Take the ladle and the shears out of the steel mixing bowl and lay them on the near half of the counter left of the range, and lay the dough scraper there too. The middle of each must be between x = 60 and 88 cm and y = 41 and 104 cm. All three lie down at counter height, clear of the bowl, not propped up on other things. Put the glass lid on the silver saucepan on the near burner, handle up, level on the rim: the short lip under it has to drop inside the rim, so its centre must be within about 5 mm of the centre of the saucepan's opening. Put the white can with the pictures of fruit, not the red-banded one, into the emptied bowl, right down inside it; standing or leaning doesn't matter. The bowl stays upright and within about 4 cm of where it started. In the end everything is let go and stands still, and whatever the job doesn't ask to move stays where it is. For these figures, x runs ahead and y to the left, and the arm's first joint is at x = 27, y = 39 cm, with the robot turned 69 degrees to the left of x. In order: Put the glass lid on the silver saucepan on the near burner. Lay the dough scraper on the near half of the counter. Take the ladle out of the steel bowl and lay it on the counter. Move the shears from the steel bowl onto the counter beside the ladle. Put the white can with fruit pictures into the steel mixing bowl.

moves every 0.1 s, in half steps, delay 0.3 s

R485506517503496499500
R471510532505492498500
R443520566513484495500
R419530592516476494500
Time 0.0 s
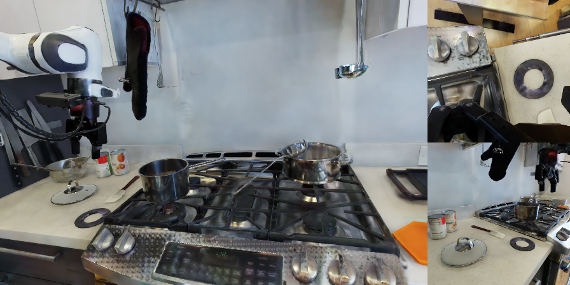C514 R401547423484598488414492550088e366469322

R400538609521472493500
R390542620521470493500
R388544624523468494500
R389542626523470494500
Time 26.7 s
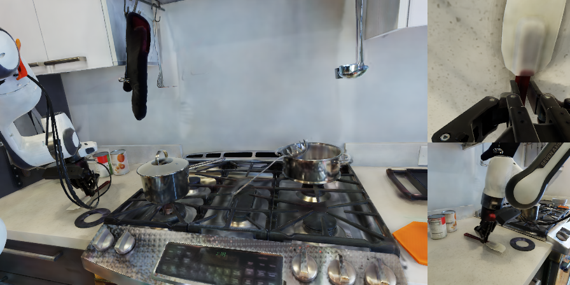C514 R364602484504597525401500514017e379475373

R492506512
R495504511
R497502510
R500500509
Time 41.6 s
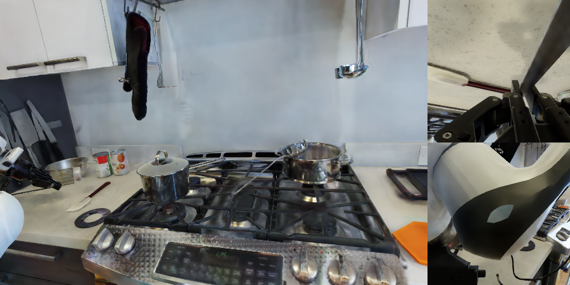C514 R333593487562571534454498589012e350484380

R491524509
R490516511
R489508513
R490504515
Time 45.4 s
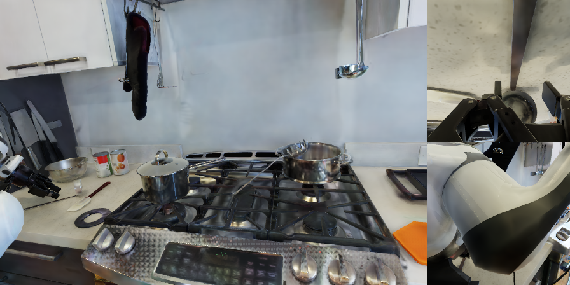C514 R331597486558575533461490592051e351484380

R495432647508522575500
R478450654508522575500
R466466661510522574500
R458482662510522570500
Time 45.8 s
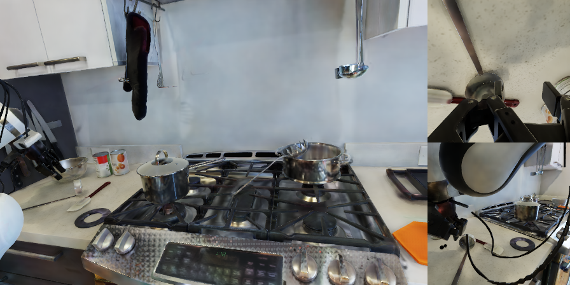C514 R332582501531590529479476595051e359481380

R458494660509520564500
R461500643509518555500
R467502631509516549500
R473500609508512539500
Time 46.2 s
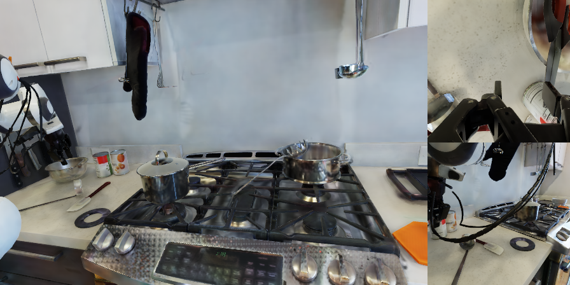C514 R328574520500595531502469595051e364486388

R480498591507510532500
R490498566506508523500
R495500547505504513500
R500500531505502509500
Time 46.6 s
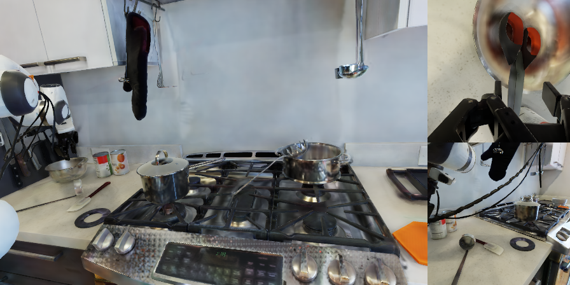C514 R323573535481593533516470594051e365495398

R502500523504502506500
R505500518502502505500
R507502517
R508504515
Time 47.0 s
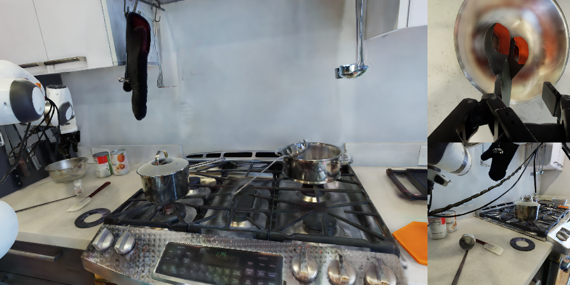C514 R322573540477591535520470593051e366500402

R505504512
R502502505
hold
hold
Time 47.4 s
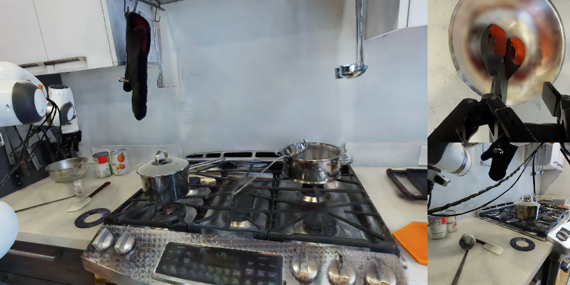C514 R322573541475590535521470593051e366501403

hold
hold
hold
hold
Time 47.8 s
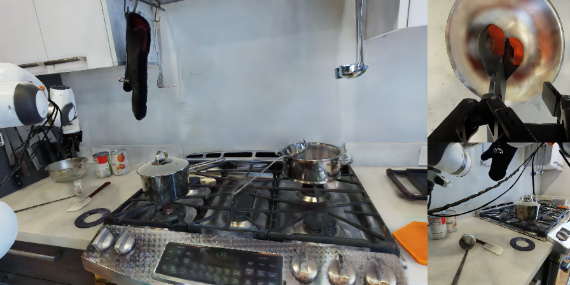C514 R322573542475590535521470593051e366501403

R499502493494508499500
R497506488487516500500
R494510481478528500500
R491514478470536498500
R490520480466540497500
R490524484466542497500
R495544497473536496500
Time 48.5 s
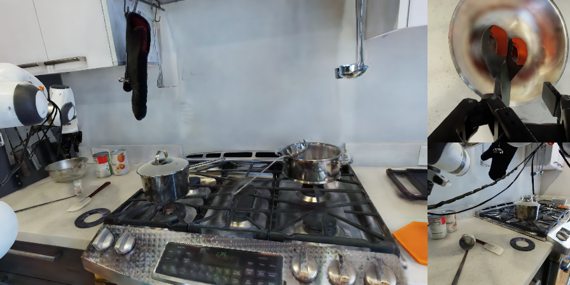C514 R322574540476592532527475593051e366502404

R498562508478530494500
R504576520486522493500
R505584527492516494500
R506574525494510495500
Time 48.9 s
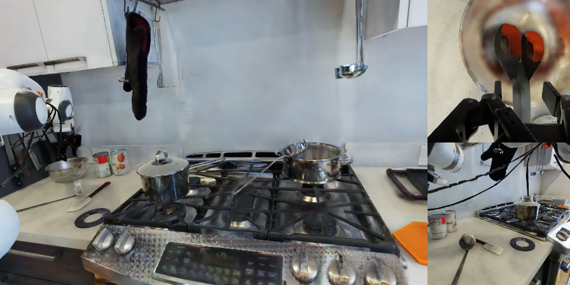C514 R319578537479595521542489590051e363507406

R505560522496508494500
R505534518498508495500
R504514511498508495500
R506500505498508495500
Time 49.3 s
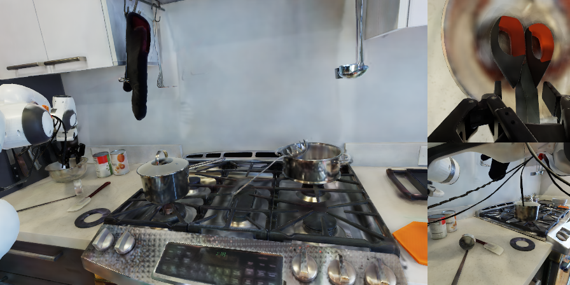C514 R319590540480596518546493588051e361517411

R506496501498506495500
R505496498498506495500
R506498496496506494500
R506500496496506494500
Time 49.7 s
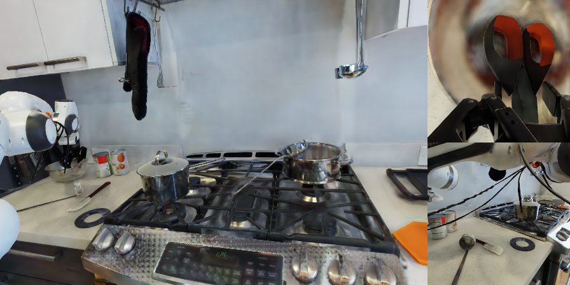C514 R319593542480596518547493588051e361521413

R504502497498504495500
R504504500
R504504500
R504502500
